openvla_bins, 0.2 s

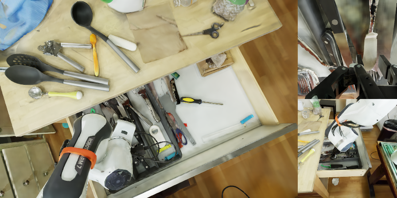R -142 88 769, -18 -35 92, -94 34 -6, 33. Camera 622, 0 -16 -99

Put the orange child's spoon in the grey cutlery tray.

131 133 114 128 128 128 94
